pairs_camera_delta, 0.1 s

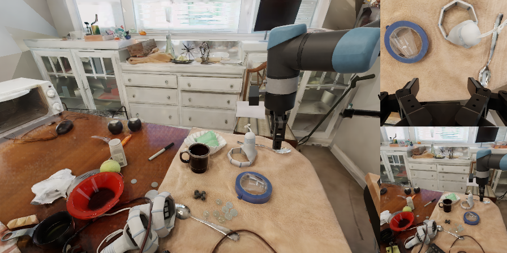R 263 37 525, 15 86 48, 31 -50 81, 77. Camera 451, -1 -85 -52

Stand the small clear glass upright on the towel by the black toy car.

position x=-55 y=+25 z=-13 rotation rx=-2.9 ry=+1.4 rz=-6.0 grip=+1
